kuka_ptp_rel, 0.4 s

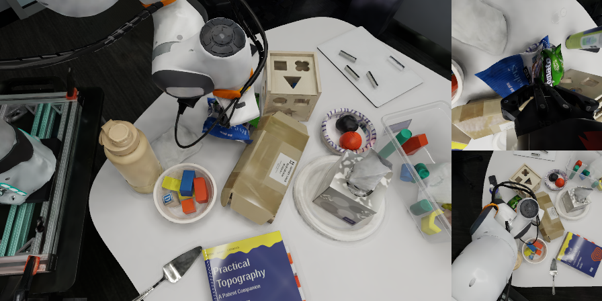R joints -14 23 23 -134 11 164 26, 542 107 87, 12 21 -97, 50 83 25, 7. Camera 479 -322 739, 3 45 -89, 100 -7 0

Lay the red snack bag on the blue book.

PTP_REL {A1 -3.54, A2 -8.88, A3 3.59, A4 -1.27, A5 2.65, A6 -7.43, A7 -0.56}
GRIP(6.6)
